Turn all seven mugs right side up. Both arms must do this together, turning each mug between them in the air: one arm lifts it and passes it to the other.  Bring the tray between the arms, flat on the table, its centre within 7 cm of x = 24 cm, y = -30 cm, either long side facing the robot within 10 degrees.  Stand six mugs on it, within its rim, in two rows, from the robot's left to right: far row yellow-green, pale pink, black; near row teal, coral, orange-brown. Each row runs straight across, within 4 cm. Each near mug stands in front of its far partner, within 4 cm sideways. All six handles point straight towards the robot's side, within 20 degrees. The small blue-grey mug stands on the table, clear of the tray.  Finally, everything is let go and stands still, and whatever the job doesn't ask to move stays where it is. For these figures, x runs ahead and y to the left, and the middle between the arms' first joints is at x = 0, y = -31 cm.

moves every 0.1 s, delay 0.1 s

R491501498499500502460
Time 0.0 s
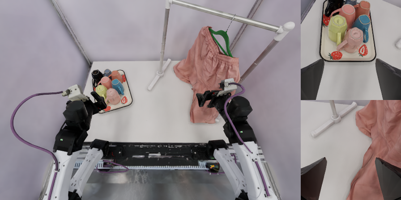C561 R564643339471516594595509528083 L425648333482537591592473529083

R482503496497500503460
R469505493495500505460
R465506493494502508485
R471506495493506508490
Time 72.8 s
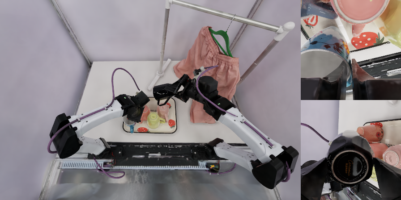C561 R522640344435534568553585507078 L473689318506598521597499475006

L494511494498499504495
L494512495498499504495
L494510494498499504495
L493507494498499504495
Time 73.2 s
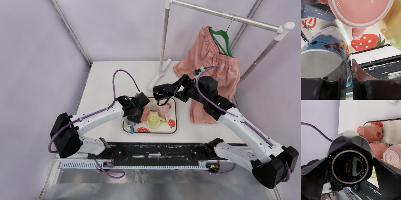C561 R522640344435534568552585507078 L473692318506598521597499475006

L494504494498499504495
L493503494498499504495
L493503493498499505495
L492503493498499505495
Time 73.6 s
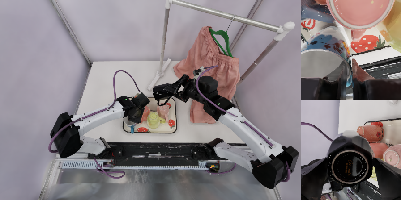C561 R522640344435534568552585507078 L473692318507598521597499475006

L492503493498499505495
L492502494498499504495
L493502495498499504495
L493502495498499504495
L494502495498499503495
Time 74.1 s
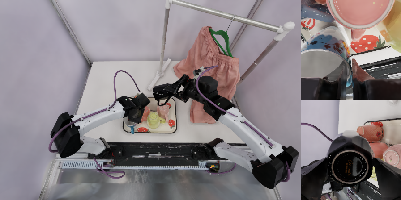C561 R522640344435534568553585507078 L473692318506598521597500475006

R501498501 L494502495498500503495
R500498501 L494502496498500503495
R500499501 L494502496498500503495
L494502496498500503495
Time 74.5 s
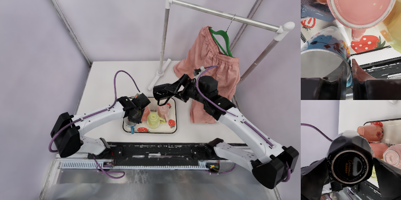C561 R522640344436534568553585507078 L473692318505598522597500476006

L494502496498501503495
L495502496498501503519
L495501496498501503519
L496501497498501502517
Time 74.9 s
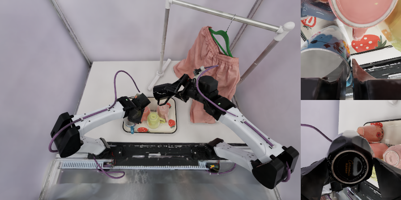C561 R523640344436534569553585507078 L472693317503598520597502476015

L505499503502501497500
L510497507504500495500
L511498508504500494500
L510497507503500495500
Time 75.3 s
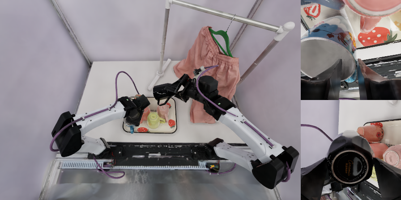C561 R523640344436534569553585507078 L469693315498599516597506476024

L509485507503500495500
L507473505502500496500
L505458505502500495500
L504447505502499495500
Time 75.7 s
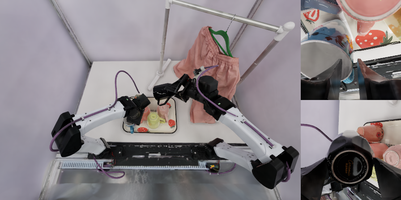C561 R523640344436534569553585507078 L471691316501598519597504476024

L499457501500499496500
L495471500499498493500
L491483501498496490500
L490484508499493484500
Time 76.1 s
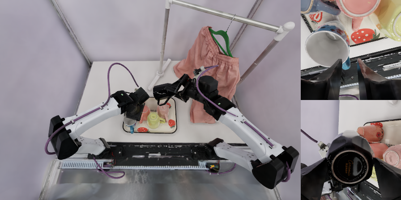C561 R523640344436534569553585507078 L473680318507597523597498477024

L491484512500492479500
L495485514501492475500
L500485516502493473500
L503484518502494471536
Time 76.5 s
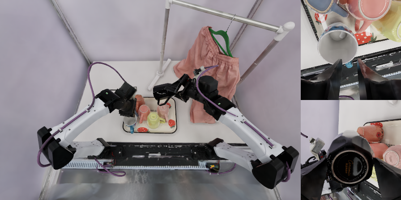C561 R523640344436534569553585507078 L468676322520595526598482490024

L505482519503495470536
L506481520504495469526
L507479520505495469500
L507477520506495469500
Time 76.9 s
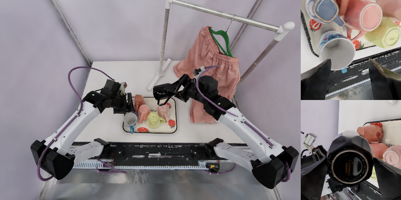C561 R522640344436534569553585507078 L466673327539587531591459501060

L507475521507495468500
L507475521507495468500
L506473521507494467500
R503499503499501505490 L506471521507494467500
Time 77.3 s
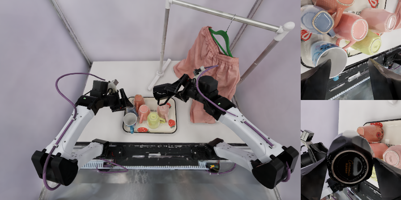C561 R522640344436534569553585507078 L465670333555573540578437508060

R506498507498502509490 L505469522507494467500
R492496510496498514490 L504468522508494467500
R476497511495493517490 L503467522508494467500
R458500508493488519490 L502466521509494468500
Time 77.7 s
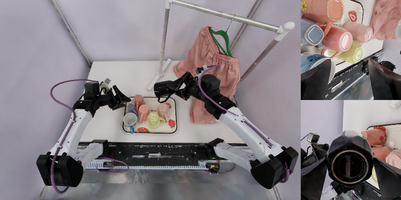C561 R523637347435530570547588506078 L465666339567556550557419514060

R452500507492485521490 L501464520509494469500
R459495501494486518490 L502467516509497475500
R459486501496486520490 L500466515509497476500
R459481502497486521490 L499467515509496477500
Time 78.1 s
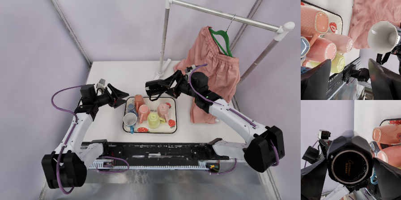C561 R512641352425526561534594501078 L465662345572537559534407516060

R462479502499487520490 L498471513508497479500
R464478501499487519490 L497473512508497481500
R469476499500489517490 L497473511508498483500
R472474499501490516490 L497476510507498485500
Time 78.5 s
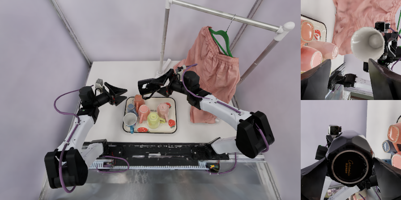C561 R503642355417518552520598499078 L465657349573521565516402514060

R475476499501491515490 L497479508506498487500
R480480498500491513490 L497481506506499489500
R484483497499493510490 L497484504506499491500
R487485497500493509490 L496486504505499492500
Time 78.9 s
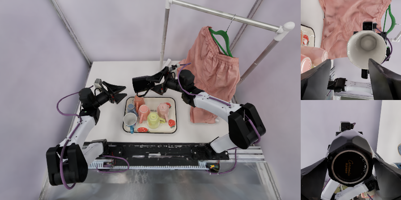C561 R496639357412509547510600499078 L465654351573511568505401512060

R488485496500494508490 L496487504504499493500
R488487496500494508490 L496488504504499494500
R488489496499494507490 L496489504504499494500
R490490496499495506490 L496491504504499495500
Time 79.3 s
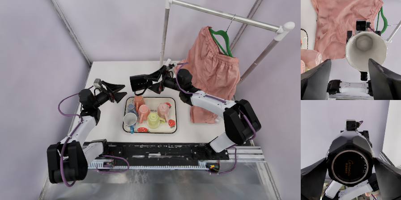C561 R493638358410504544504600498078 L465651352572506569498401510060

R493491495500496505490 L496493503503499497500
R496491495500497504490 L496493503503499498500
R497491495500497503490 L496494502503499499500
R498493495500498502490 L496494502503499499500
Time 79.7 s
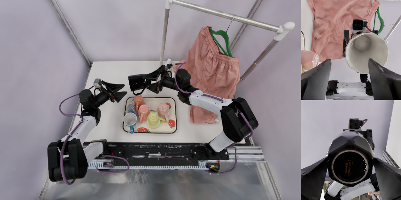C561 R492637358409502542501600498078 L465651353572503569495401510060

R498494495 L496495501503499499500
R498495496 L497496501
R499496497 L498499501
R500496498
